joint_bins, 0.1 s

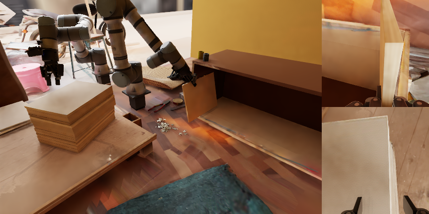R joints -28 -133 -50 -64 87 33, 536 409 259, 23 32 -92, 50 -85 -17, 61. L joints 30 -87 -142 -12 111 118, -193 706 135, -54 20 -82, 5 -96 -28, 12. Camera 666 1462 614, -53 -69 -49, -78 63 -3

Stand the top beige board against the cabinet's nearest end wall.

128 128 128 128 128 128 175 128 127 128 129 128 128 0
